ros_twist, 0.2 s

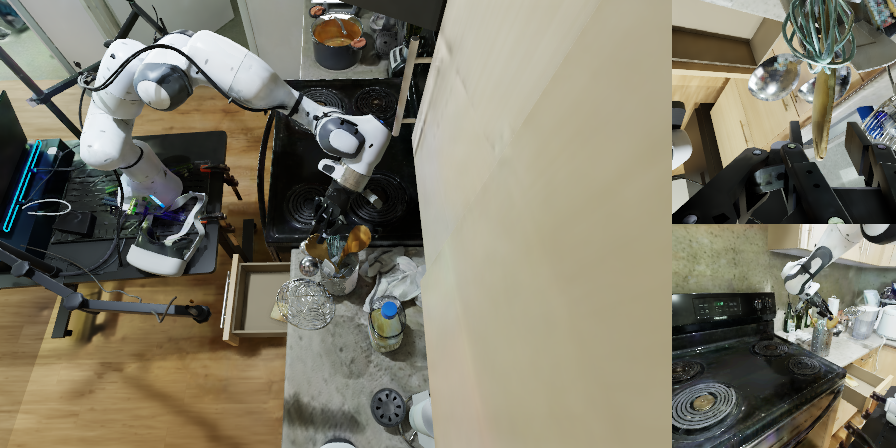R 544 -314 203, -53 -55 -64, 45 -82 34, 37. Camera 572 -733 1117, 3 44 -90, 100 -9 -1

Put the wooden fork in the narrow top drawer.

twist: {linear: {x: -0.023, y: -0.030, z: -0.027}, angular: {x: -0.02, y: -0.01, z: 0.01}}
gripper: {position: 0.037}
